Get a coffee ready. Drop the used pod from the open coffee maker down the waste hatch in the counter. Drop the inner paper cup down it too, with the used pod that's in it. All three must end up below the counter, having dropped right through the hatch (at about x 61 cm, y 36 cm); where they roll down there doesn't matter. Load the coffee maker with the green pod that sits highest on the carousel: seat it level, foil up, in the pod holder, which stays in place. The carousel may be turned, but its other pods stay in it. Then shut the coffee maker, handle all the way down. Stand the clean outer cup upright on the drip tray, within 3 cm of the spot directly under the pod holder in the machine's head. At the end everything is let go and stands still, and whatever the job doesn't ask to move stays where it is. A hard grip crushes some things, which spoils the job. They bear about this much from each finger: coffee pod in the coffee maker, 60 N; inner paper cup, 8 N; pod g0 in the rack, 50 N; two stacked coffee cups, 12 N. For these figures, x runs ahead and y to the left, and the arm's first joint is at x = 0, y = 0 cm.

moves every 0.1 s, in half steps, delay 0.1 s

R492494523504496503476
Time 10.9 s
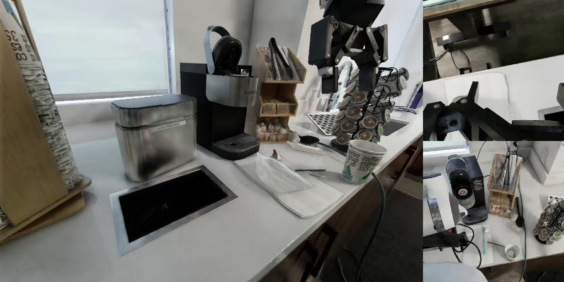C525 R556513320513595473407502464088e636434260

R484488548507492505476
R475482575511486508479
R470478596513482508489
R468476606513480508500
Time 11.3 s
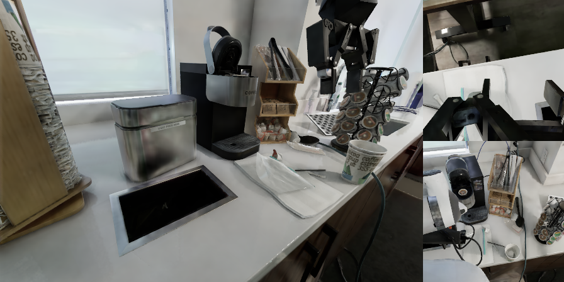C525 R554512325511597476408501461064e635434262

R466476610513480508500
R465476612513480508500
R465476612513480508500
R465474612515478509500
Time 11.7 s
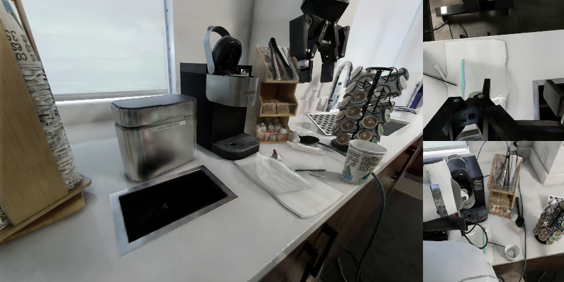C525 R550509338508598483411499454064e631434268

R463474611515478507500
R464474610515480507500
R462478609513482506500
R459480611513482506500
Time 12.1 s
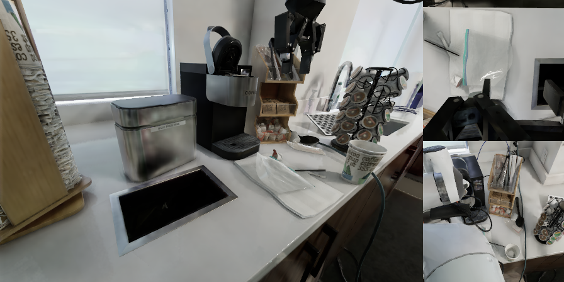C525 R545506352505599491416499446064e626435274

R459482611511482506500
R455486610511484506500
R453488612511486506500
R451490611511488506500
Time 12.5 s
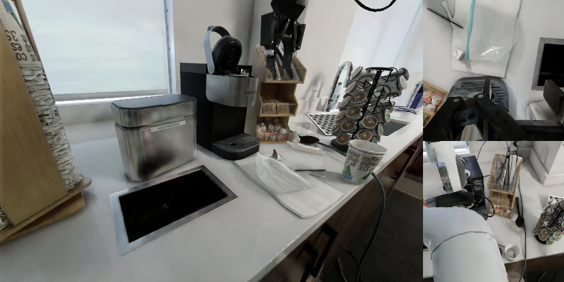C525 R539504366502600496420499440064e621438282

R449494611510490504500
R447496609508492503500
R448498605508492503500
R460498583506494501500
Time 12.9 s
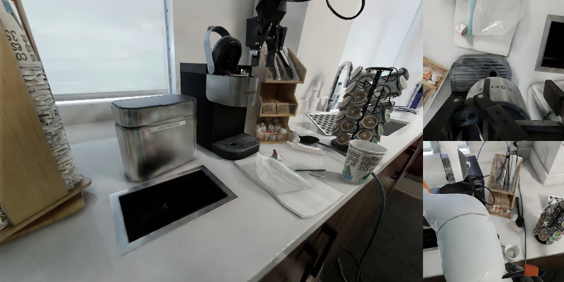C525 R532504379499600500422499437064e614442291

R466498571504496499500
R474496561504496499500
R477494553
R482494546
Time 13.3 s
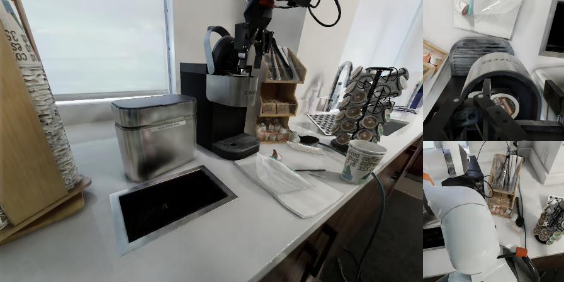C525 R526505388497600502423498437064e609448298

R487494540
R490494535
R493494531
R493494527
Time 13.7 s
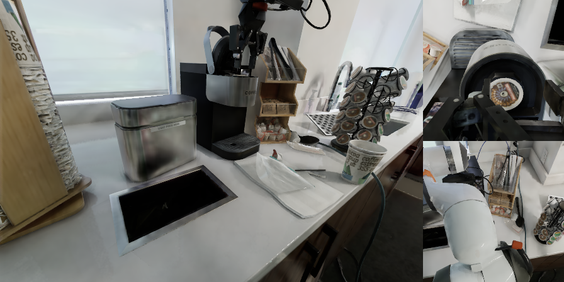C525 R524506393496600502423498437064e605452303

R494494525503496496500
R494494525
R499494518
R502494512
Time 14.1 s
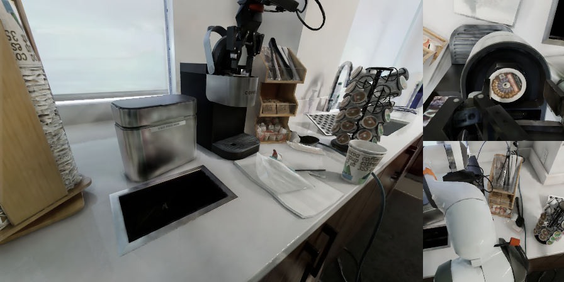C525 R522506396496600502423498437064e603454305

R505494509
R505494507
R505494505
R503494505
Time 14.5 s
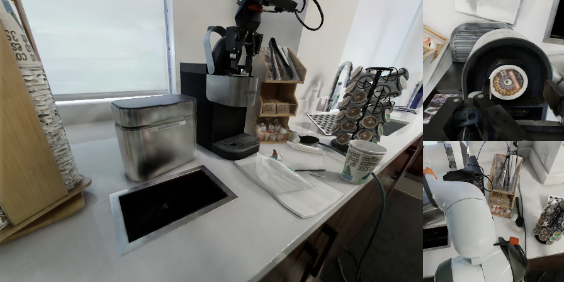C525 R522506396496600502423499436064e603455306

R503496505
R502500502
R502500502
hold
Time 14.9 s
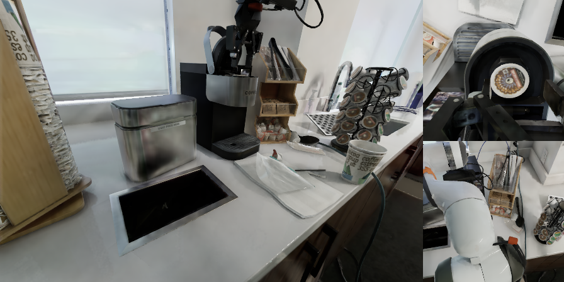C525 R522505397498600503424500435064e602456307

hold
hold
hold
R501512504500498500488
R503520509500496500488
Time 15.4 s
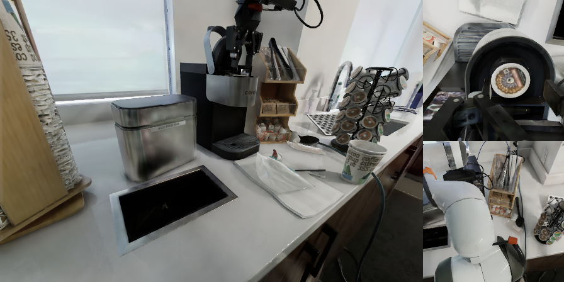C525 R522505397498600503424500435062e602457307

R503522509500496500491
R501526508
R499526506
R499524506
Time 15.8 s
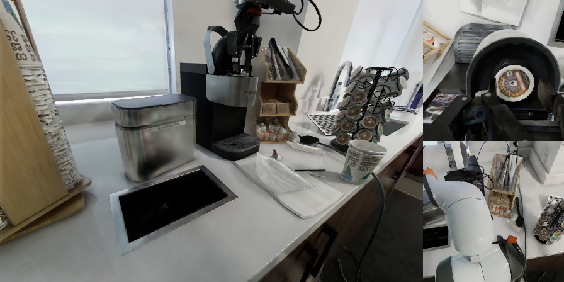C525 R523508398499600502425501434052e601457308

R499524506
R499524506
R499526504
R499522504
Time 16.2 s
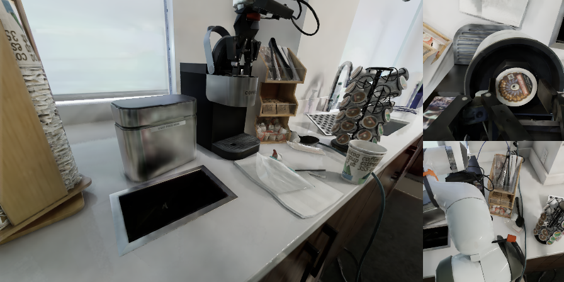C525 R523511398499600502425501434052e601457308

R502516502
R502510502
R502510502
R502510502
R502510502503500505460
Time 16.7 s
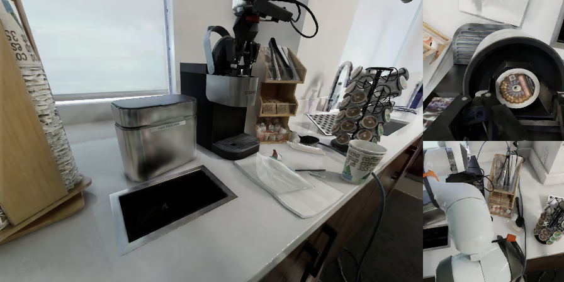C525 R522512398499600502425501434052e601457308

R504510499502500502460
R509512495500500502460
R509514493498500500460
R507514493496500499460
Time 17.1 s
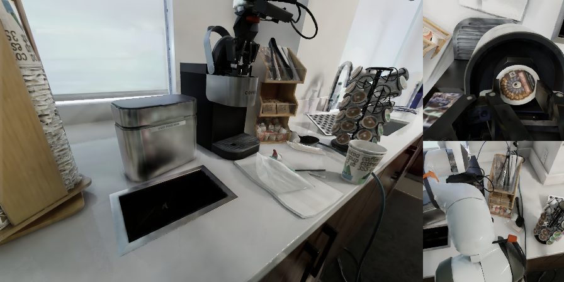C525 R522511399497600505425501434044e602456307

R505514493496500499460
R503514492
R501514492
R501512492
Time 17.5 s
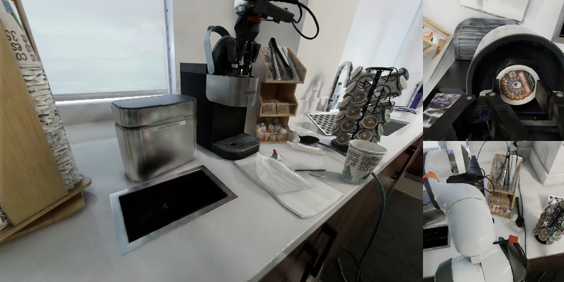C525 R522511399497600505425501434044e603455306

R501512492
R501514492
R501514492
R501512492
R501512492
R501514492
R501514492
R501514492
R501512492
R499488494
R499464494
R499434494
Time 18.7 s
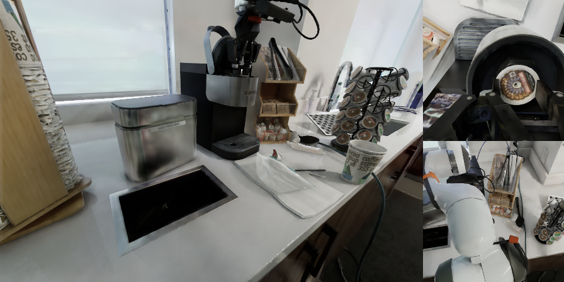C525 R523511399497600505425501434044e603455306

R495406495
R478408474
R461426453
R456454450
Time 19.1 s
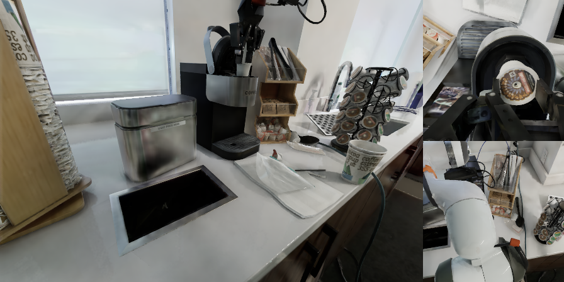C525 R523500397497600505425501434044e602455306

R448476437
R447486426
R449488417496506497490
R465488429496506497490
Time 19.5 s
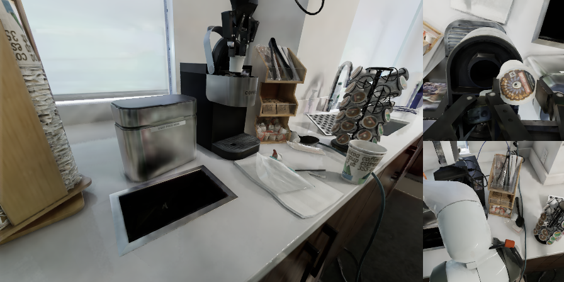C525 R516498389496600504427500432044e600455304

R467494428498506498490
R466500425500506498490
R459506416500508498490
R466502434502508498490
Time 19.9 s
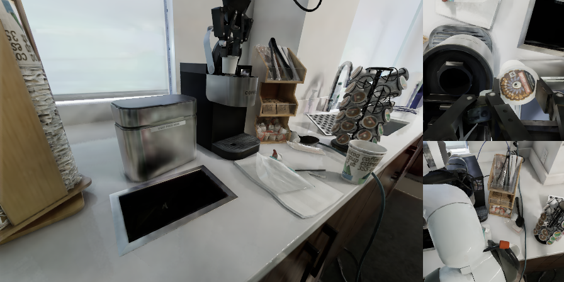C525 R510499379497600502427499431044e600453300

R466514438502508498490
R463528441502508500490
R460540439502508500490
R467530452502506500490
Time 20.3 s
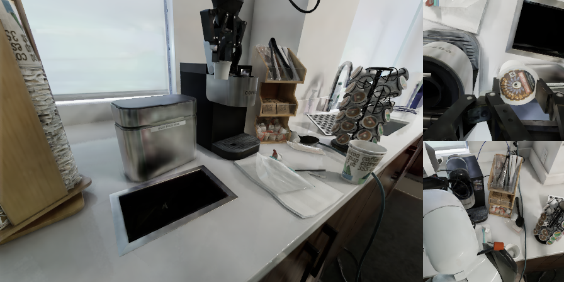C525 R504503370497600502427499431044e600451296

R469536454502506500490
R467542456502508500490
R463552453502508500490
R470538461502508500490
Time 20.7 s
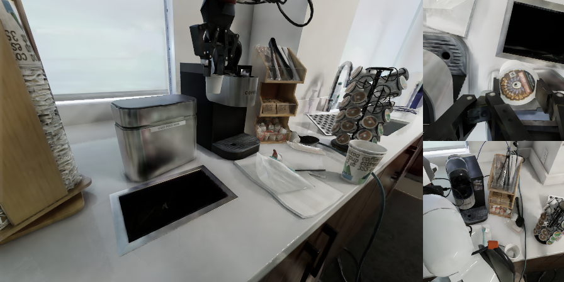C525 R499511363497600502427499431044e599450294

R468540460502508500490
R464542460502508500490
R459552455504508501490
R463538464504506501490
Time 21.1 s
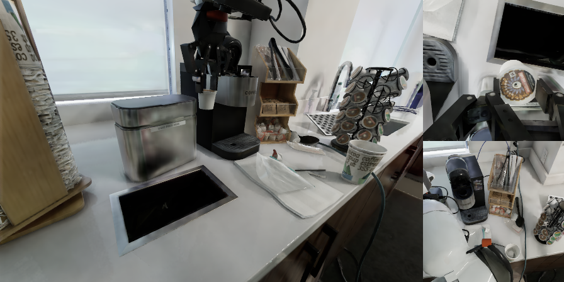C525 R495520358498600502427499431044e599450293

R462542463502506500490
R458546463502508500490
R450556461502508502490
R456546470502508502490
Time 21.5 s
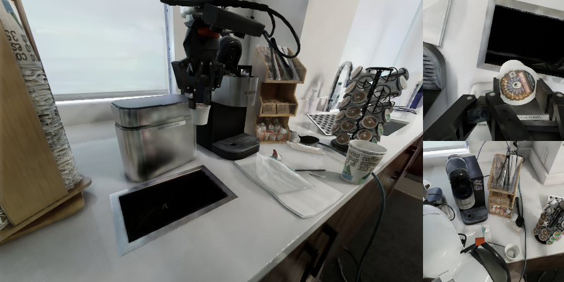C525 R491528352498600502428500431044e597450292

R454550470502508500490
R454554470502508500490
R449564465502508502490
R454548472502508502490
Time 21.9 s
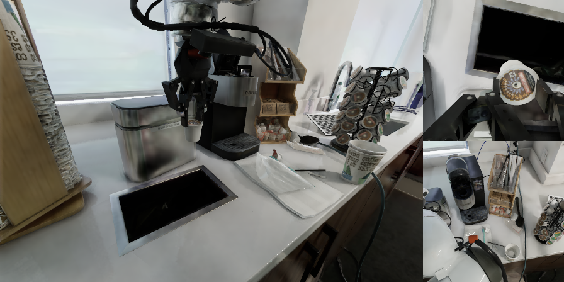C525 R487538346498600502427500431044e595452292

R458554475502508502490
R457558477502508500490
R458564475502508500490
R461554479502508500490
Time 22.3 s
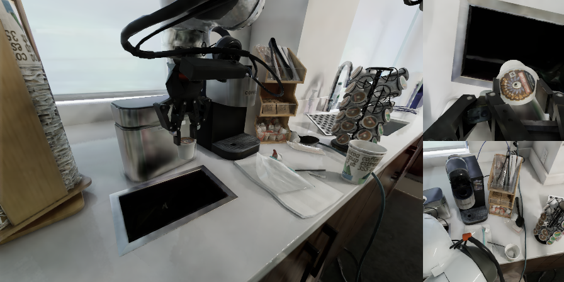C525 R484547342498600502427500431044e592454292

R462550484502508502490
R465542488502508502490
R469536491502508502490
R471530493502508502490
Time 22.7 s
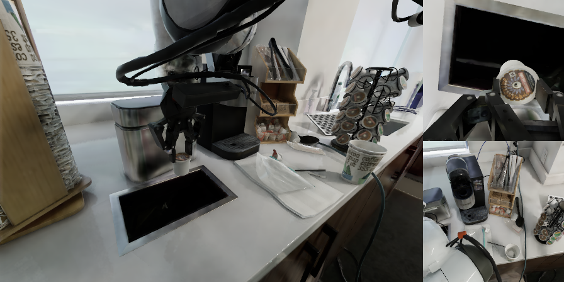C525 R481556339498600502428500431044e589456292

R473524493502508502490
R473518493502508502490
R474514496502508500490
R474512496502508500490
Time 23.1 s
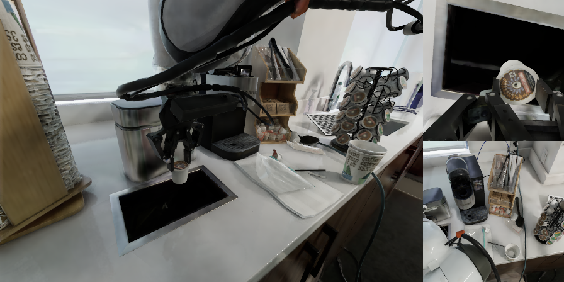C525 R481561338498600502428500431044e588458293

R472512495502508500490
R472512497502508502490
R474508500502508502490
R476504500502508502514
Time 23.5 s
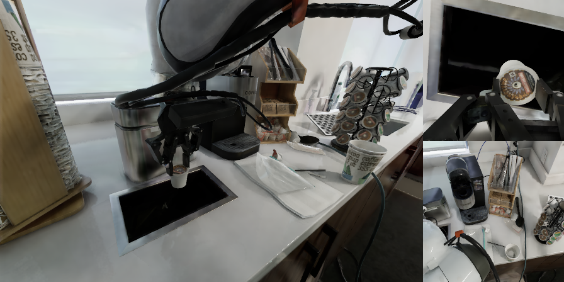C525 R480564337498600502428500431044e587459293

R478500500502508502510
R477496502502508500510
R477494502502508500500
R477494502502508500500
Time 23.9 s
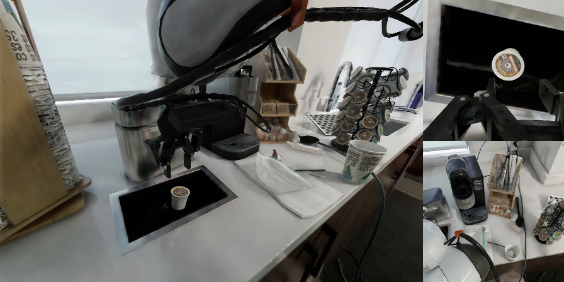C525 R480564337498600503428500431054e586459293

R480496501500506500500
R484498501
R489500502
R497500504
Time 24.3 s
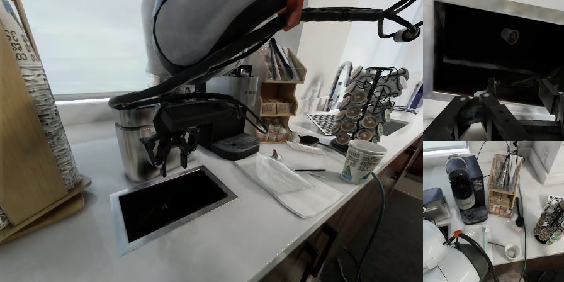C525 R477564337497600503426500433054e585460293

hold
R504498499
R504498499
R505498497
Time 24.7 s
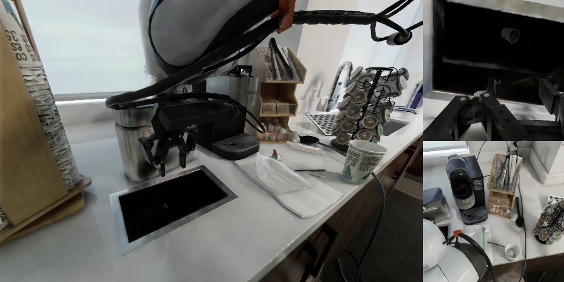C525 R477564337498600503425500434054e585461294

R505498497
R502498498
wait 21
R526490502500504500500
R552480507500508500500
R574470508500512500500
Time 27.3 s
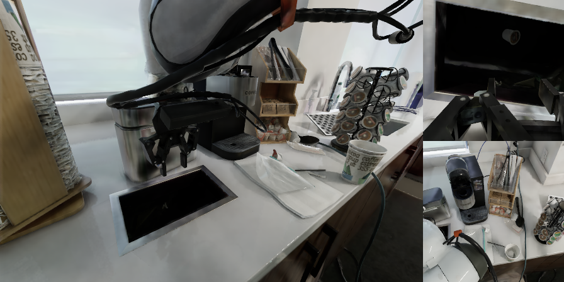C525 R478564337498600503425501434054e586460293

R588462509500514502500
R592458505497516504500
R567468499497514506500
R565470497497516506500
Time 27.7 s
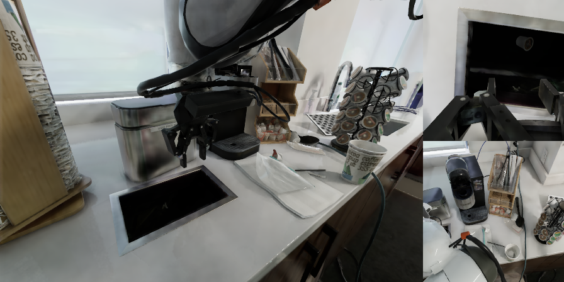C525 R491558340501600503422503437054e593453292

R565472497497516506500
R573470500497518508500
R555476501497516508500
R558472504497516508500
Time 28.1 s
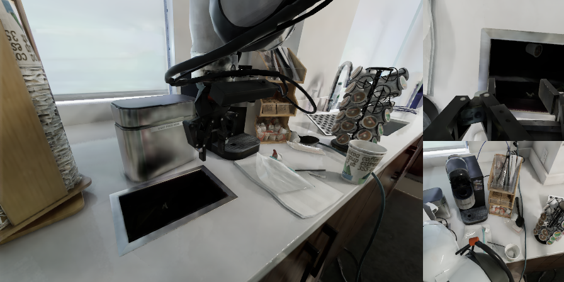C525 R502554341502600503419503441054e601447288

R562468504497516508500
R570466506497518508500
R554472505499514508500
R558470504499514508500
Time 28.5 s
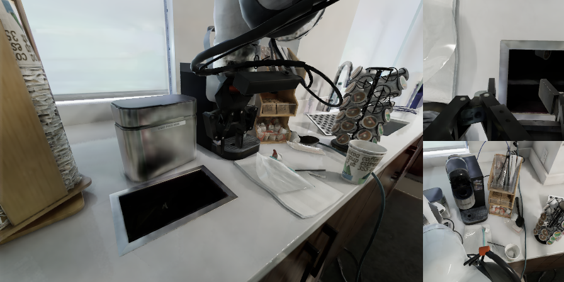C525 R513550342503600502416503446054e608442284

R562470504497514508500
R572468506497516508500
R554474505497514508500
R560474506497514508500
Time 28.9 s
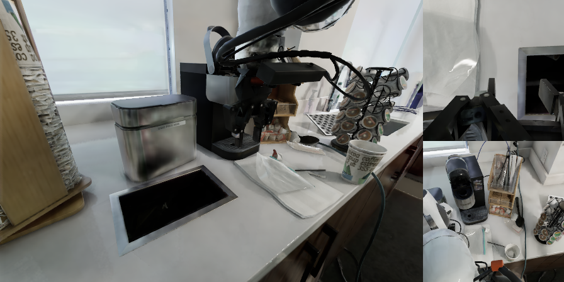C525 R524546344503600502412504452054e615439280

R564474505497514508500
R576474507495514507500
R556478505495512507500
R560478506495512507500
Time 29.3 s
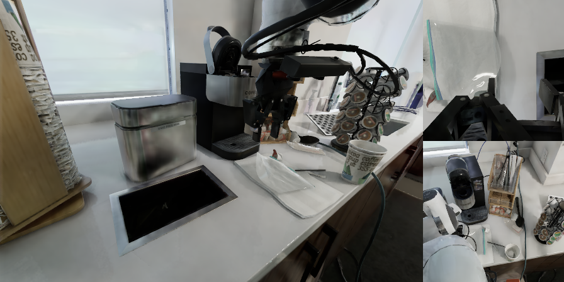C525 R535544345503600502410503457054e622436275

R564478507497512506500
R576480509497514506500
R558482506497512508500
R561484508497512508500
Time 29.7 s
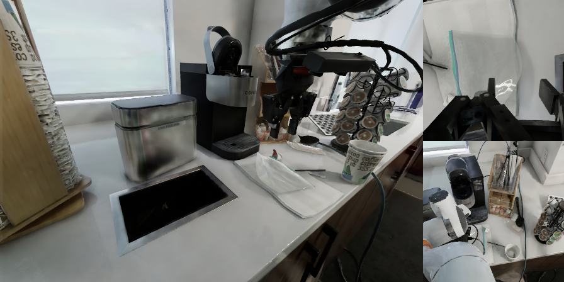C525 R546542347503600502407504463054e628435271

R565484509497514508500
R575486512495516507500
R555488509497512508500
R557490511497512508500
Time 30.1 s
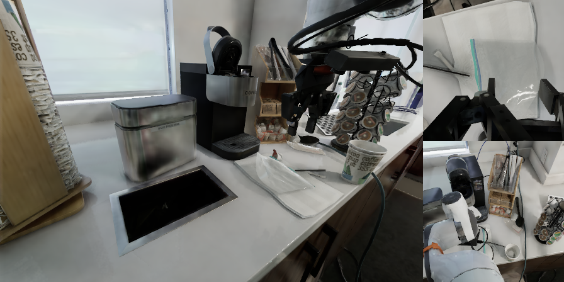C525 R558541349503600501405504469054e634434267

R561492512497512508500
R572494516497514508500
R554492515499512508500
R558494516499512506500
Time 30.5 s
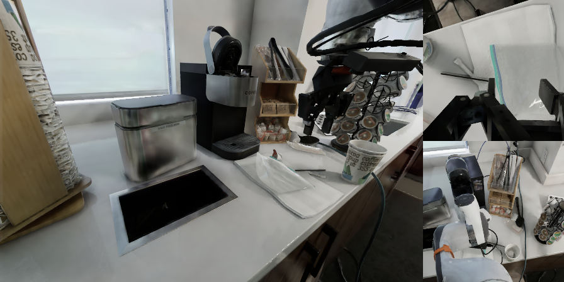C525 R569541351503600500403503474054e638434263

R562494518501512506500
R573496522501514506500
R557496522501510506500
R563496525503512505500
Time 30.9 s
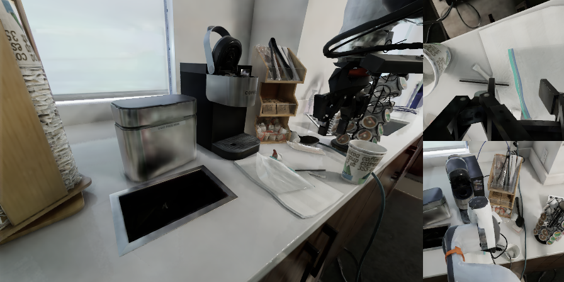C525 R580542352502600499402502481054e641434260

R566496527503512505500
R578498531503514505500
R560496528503510505500
R564496531506510503500
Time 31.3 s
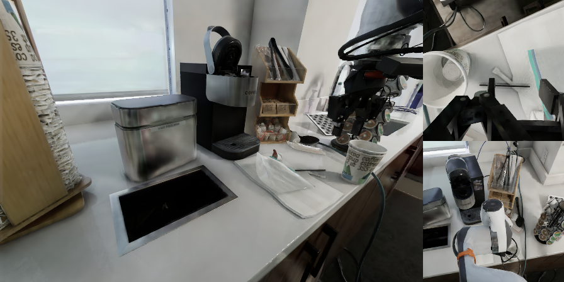C525 R591543354502600497401501487054e644434257

R568496532506510503500
R575498535506512503500
R562496533505510505500
R554496531505510505500
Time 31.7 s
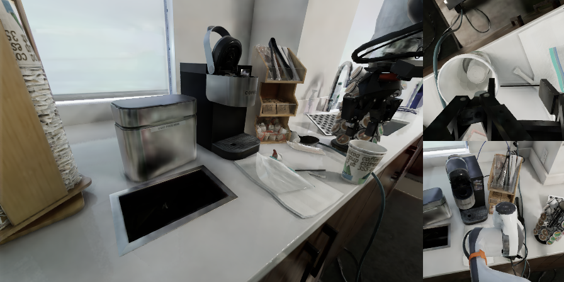C525 R602544356502600497400502492054e645435255

R546494530506508503500
R539494531508508503500
R536494530508506503500
R530494529508506503500
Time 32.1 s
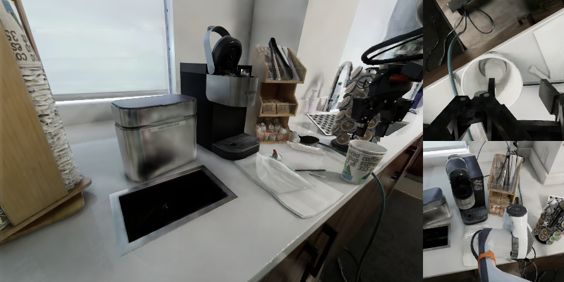C525 R610544357501600497400501497054e646435254

R524494528508504503500
R520494528508504503500
R519494530508502503500
R519494530508502503500
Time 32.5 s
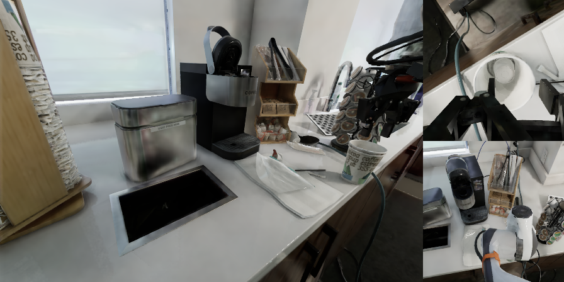C525 R613544358501600496400501499054e647435253

R519494530508504503500
R513494529508502503500
R508494528508502503500
R504494527508502501500
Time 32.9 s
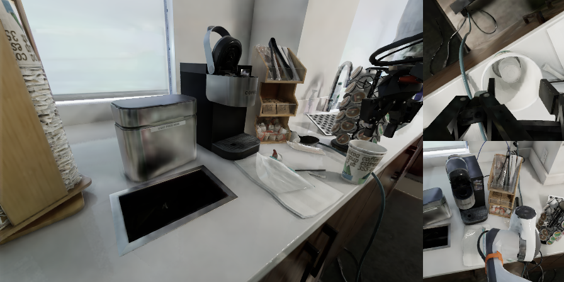C525 R616545358501600496400501500054e647435253

R502494527508500501500
R502494527508500501500
R500492526508502503500
R500494522506502503500
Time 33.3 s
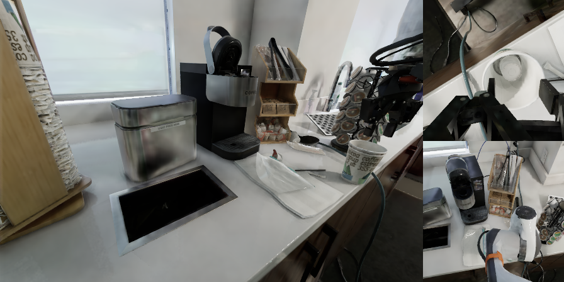C525 R616544359501600498400501500054e647435253

R499496516
R498496510
R497498506
R497498504
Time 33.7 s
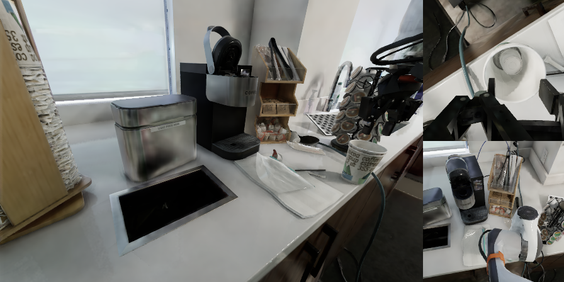C525 R617544361500600500400500501054e647435253

R497498504
hold
hold
hold
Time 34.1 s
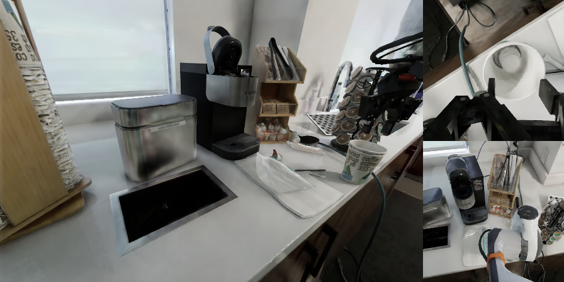C525 R616543362500600500400500501054e647435253

hold
hold
hold
hold
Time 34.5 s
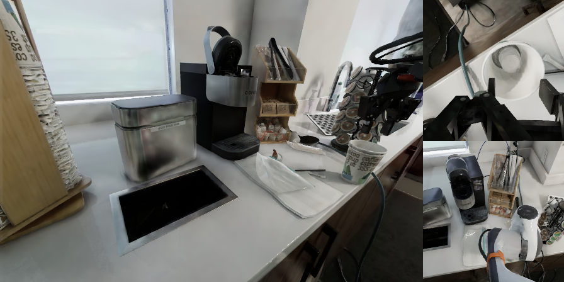C525 R616544362500600500400500501054e647435254

hold
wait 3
R499518496
R499536494
R499548494
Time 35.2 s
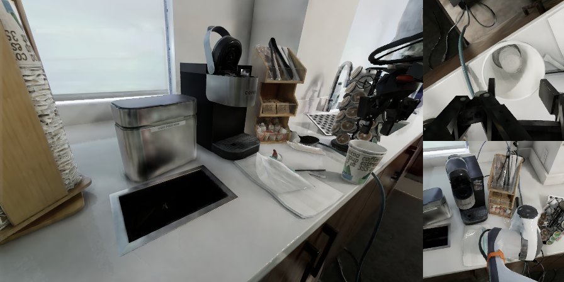C525 R616544362500600500400500501054e647435255

R499556496
R498556500
R496552499
R496546501
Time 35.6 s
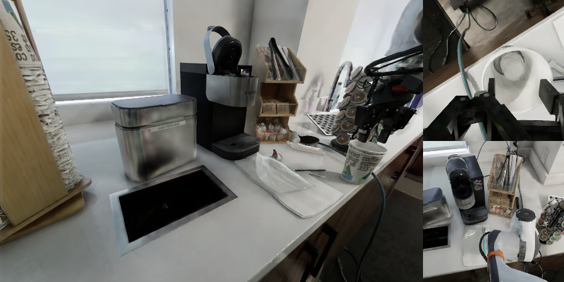C525 R617551361501600498400501501054e645435258

R496540501
R496534501
R496524499
R496522499
